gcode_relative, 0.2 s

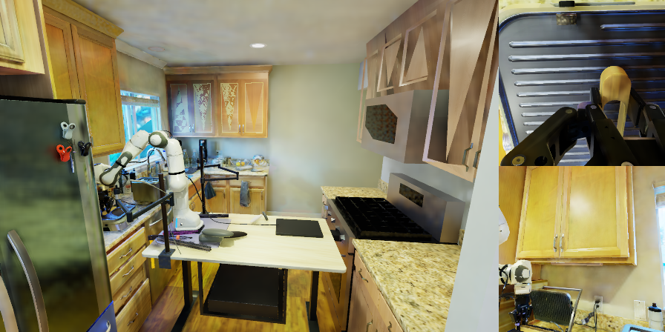R 490 132 122, -1 -10 -99, 100 8 -2, 25. Camera -694 1546 772, 12 -97 -20, -99 -12 0

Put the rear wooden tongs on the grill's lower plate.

G91 G1 X-0.2 Y0.1 Z-5.6 A0.0 B0.0 C0.0 S0.4
